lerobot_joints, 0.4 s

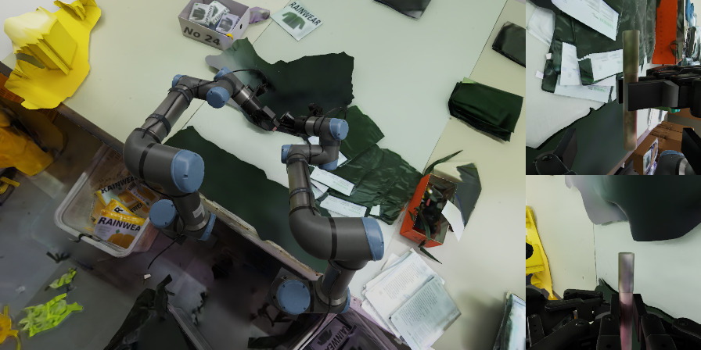R joints -60 -114 -96 -24 132 47, 588 93 263, 4 80 -60, -4 -60 -80, 14. L joints -74 -103 -98 -96 38 31, 551 105 263, -5 -84 -54, -3 -54 84, 88. Camera 14 -164 1334, 29 17 -94, 52 -86 0
{"right_j1.pos": -59.8, "right_j2.pos": -114.3, "right_j3.pos": -96.1, "right_j4.pos": -23.5, "right_j5.pos": 132.0, "right_j6.pos": 46.9, "right_grip.pos": 16, "left_j1.pos": -74.3, "left_j2.pos": -102.8, "left_j3.pos": -97.9, "left_j4.pos": -96.0, "left_j5.pos": 37.9, "left_j6.pos": 31.4, "left_grip.pos": 100}

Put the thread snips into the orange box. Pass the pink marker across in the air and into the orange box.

{"right_j1.pos": -60.0, "right_j2.pos": -113.7, "right_j3.pos": -95.9, "right_j4.pos": -24.2, "right_j5.pos": 132.1, "right_j6.pos": 46.8, "right_grip.pos": 0, "left_j1.pos": -74.3, "left_j2.pos": -102.8, "left_j3.pos": -97.9, "left_j4.pos": -96.0, "left_j5.pos": 37.9, "left_j6.pos": 31.4, "left_grip.pos": 100}
